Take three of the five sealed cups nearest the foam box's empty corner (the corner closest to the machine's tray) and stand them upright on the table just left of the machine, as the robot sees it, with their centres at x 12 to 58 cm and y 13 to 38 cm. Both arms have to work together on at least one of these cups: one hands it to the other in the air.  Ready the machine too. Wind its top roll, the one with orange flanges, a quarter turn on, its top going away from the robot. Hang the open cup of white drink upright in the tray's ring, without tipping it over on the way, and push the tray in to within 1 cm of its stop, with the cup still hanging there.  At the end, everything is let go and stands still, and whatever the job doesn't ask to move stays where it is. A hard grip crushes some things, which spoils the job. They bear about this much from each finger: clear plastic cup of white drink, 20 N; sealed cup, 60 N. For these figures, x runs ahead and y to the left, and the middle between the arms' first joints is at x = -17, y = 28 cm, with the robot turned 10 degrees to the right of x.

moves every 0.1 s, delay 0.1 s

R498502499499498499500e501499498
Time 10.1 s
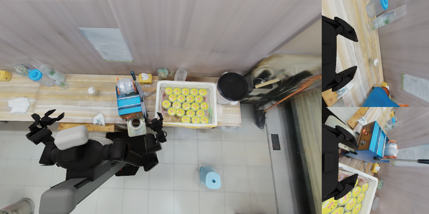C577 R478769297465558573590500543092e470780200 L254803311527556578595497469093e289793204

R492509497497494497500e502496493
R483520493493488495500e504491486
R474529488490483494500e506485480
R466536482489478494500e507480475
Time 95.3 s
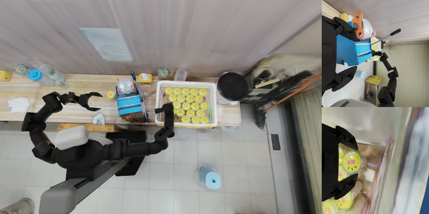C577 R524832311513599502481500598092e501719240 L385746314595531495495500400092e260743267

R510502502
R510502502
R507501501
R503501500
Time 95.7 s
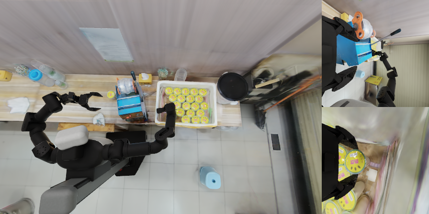C577 R527832312513599503482500598092e501721241 L385746314595531495495500400092e260743267

R500500499500499500476
R500499500500499500476
R499500500500500500480
R499500500500500500483
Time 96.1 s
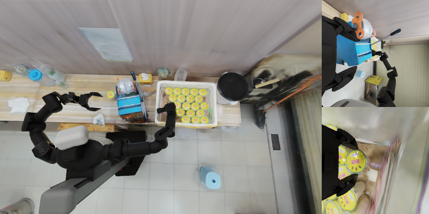C577 R528832312513599503481500598086e501721241 L385746314595531495495500400092e260743267

R498497499500500500483
R497493497500500500483
R497488501
R500484504
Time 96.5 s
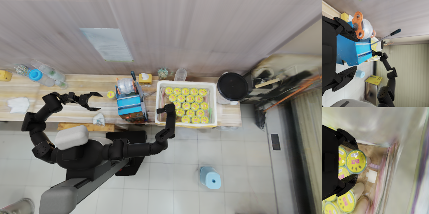C577 R527831310513599502481501598086e501721240 L385746314595531495495500400092e260743267

R503483504
R502485501
R501484501
R501484502
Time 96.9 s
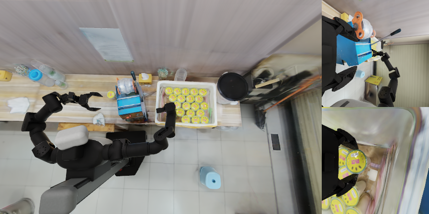C577 R527826311513599502482500598086e501714241 L385746314595531495495500400092e260743267

R501484502
R501485502
R502484502
R502484502
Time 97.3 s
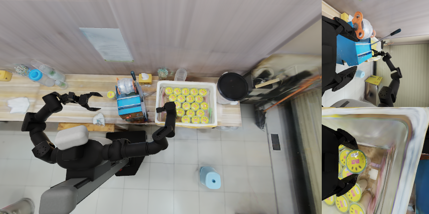C577 R527821311513599502481501598086e500709241 L385746314595531495495500400092e260743267

R501484502
R501485502
R501485502
R501484502
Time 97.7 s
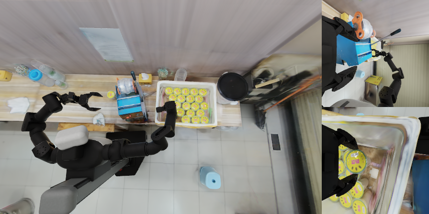C577 R527815311513599502481500598086e499704241 L385746314595531495495500400092e260743267

R501484502
R501484502
R501484501
R501484501
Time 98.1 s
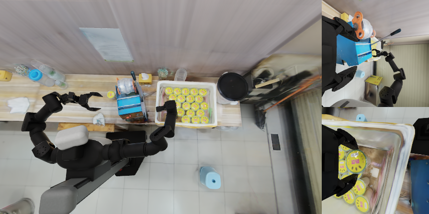C577 R527810311513599502481500598086e498700240 L385746314595531495495500400092e260743267

R502484501
R502485502
R502485502
R501484501
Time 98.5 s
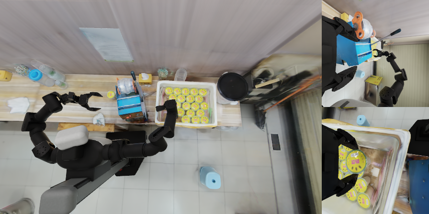C577 R527805311513599502481500598086e497697240 L385746314595531495495500400092e260743267

R502483501
R501484502
R502490502
R502495501
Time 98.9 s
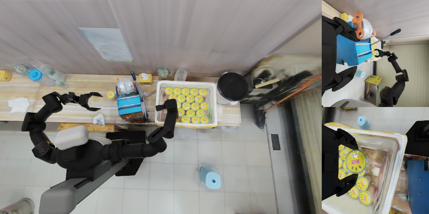C577 R527800311513599502481500598086e496694239 L385746314595531495495500400092e260743267

R502497501
R501497501
R501497501
R501497501
hold
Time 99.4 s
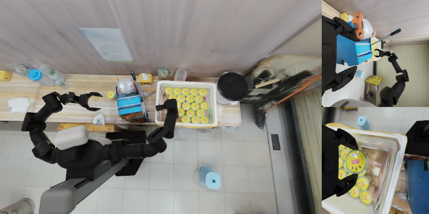C577 R527799311513599502481500598086e496694239 L385746314595531495495500400092e260743267

hold
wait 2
R493492504501498501490e498496499
R473471513503491502490e494483495
R447442520506482504490e486467487
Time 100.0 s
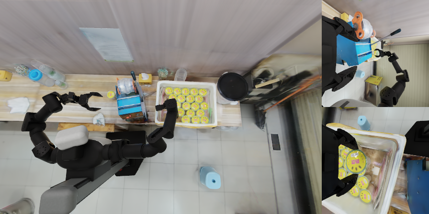C577 R525796312512599503478499598086e495691238 L385746314595531495495500400092e260743267

R425417517507474504490e478454477
R412405501507469503490e471449465
R407406478506467500490e464449453
R412416454503467497490e458455443
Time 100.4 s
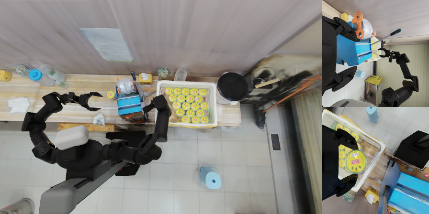C577 R498770315504599513449491586086e488677230 L385746314595531495495500400092e260743267

R422433437500470495490e455465438
R436453430499475494490e456477438
R451471432498480494490e459488444
R466485444498486495490e468496456
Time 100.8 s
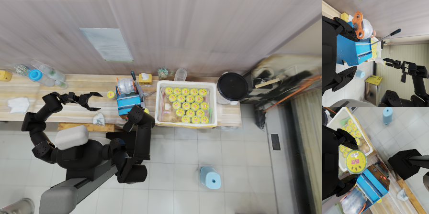C577 R464741288504599514416496554086e469662206 L385746314595531495495500400092e260743267

R481493466498492497490e480499473
R492497487499497499490e492500490
R498499498
hold
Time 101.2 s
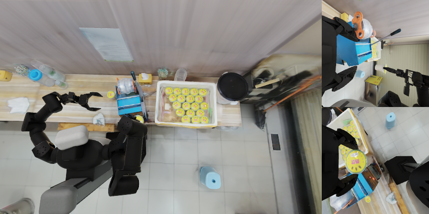C577 R457738276506599512411500545086e461661195 L385746314595531495495500400092e260743267

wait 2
L512500491
L524500482
L530499475
L529500475
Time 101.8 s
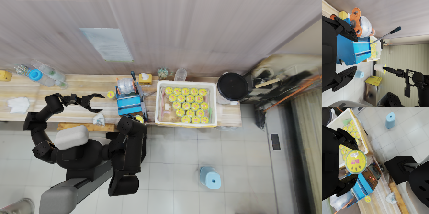C577 R457738276506599512411500545086e461661195 L390746312595531496496500400092e261744268

L530500475
L530500475
L530499475
L530499475
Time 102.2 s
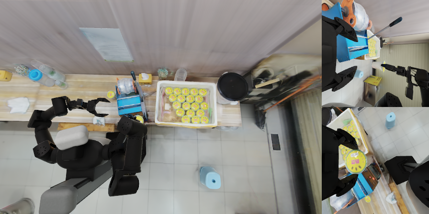C577 R457738276506599512411500545086e461661195 L402746303595531496496500400092e267746273

L529499476
L529500476
L530500475
L530500474
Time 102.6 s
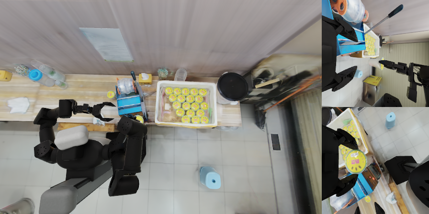C577 R457738276506599512411500545086e461661195 L415745293595531496496500400092e277749279

L530500475
L530500475e533508511
L529500475e534507510
L531499477
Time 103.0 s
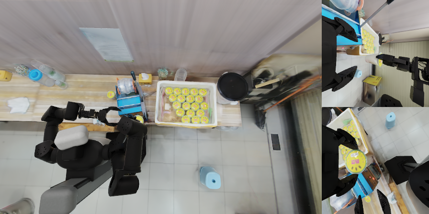C577 R457738276506599512411500545086e461661195 L425745285595531496496501400092e287750283

L532500479
L532501480
L533501486
L535501492
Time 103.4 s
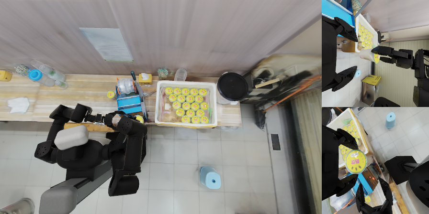C577 R457738276506599512411500545086e461661195 L439745276595530496495500400092e302752287

L534501496e528484509
L522500497e514482508
L517503499500500501493
L518502500500500501493
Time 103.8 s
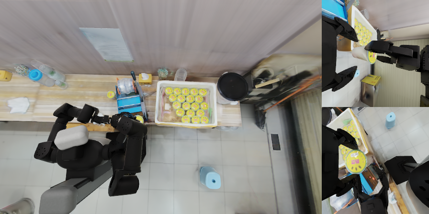C577 R457738276506599512411500545086e461661195 L450745275595530495495500400092e311748289

L518501499500500501494
L514500500e508484505
L511501500e504482505
L509503501
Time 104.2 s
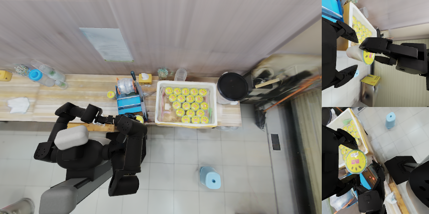C577 R457738276506599512411500545086e461661195 L457745274595531495495499400085e316745290

L507502500
L506500500
L506500501e500487503
L506501500e499484504
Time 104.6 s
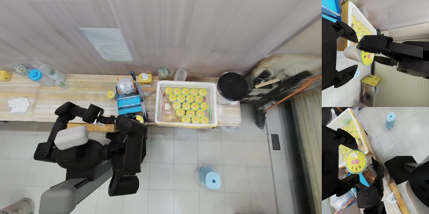C577 R457738276506599512411500545086e461661195 L459745274595531495495499400085e318742291

L504503501
L502502502
L502500501500500500467
L501499501500500500467e497488502
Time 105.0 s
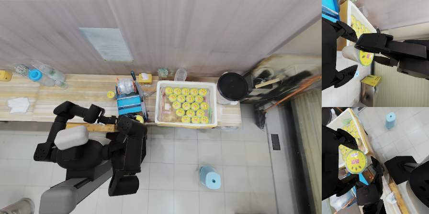C577 R457738276506599512411500545086e461661195 L461745274595531495495500400083e318738292

L500500501500500500472e497488502
R498500501 L500501498501500500485
R498500501 L500501498500500500485
R498500501 L500501498500501500485
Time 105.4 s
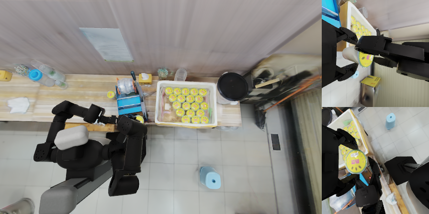C577 R457738276507599512411501545086e461661195 L461745275595531496496500400069e318735292

L500500498
L500500498
L500500497
L500500497
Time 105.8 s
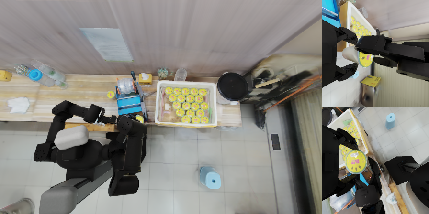C577 R457738276507599512411501545086e461661195 L461745275595531496496500400069e318735292

L500500497
L500500497
L500500497
L500500498
L500500498
R499500500500499500514 L500500497
R499499500500499500507 L500500497
R499494500500500500506 L500500498
R501490499
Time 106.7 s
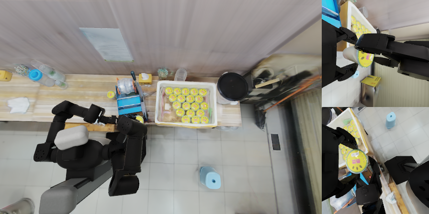C577 R456738276506599512411500545090e461661195 L461745274595532495495500400069e318735292

R502488499
R503488499 L501498501
R504488499e500500500 L500499502
R504488498e501501500 L500499502
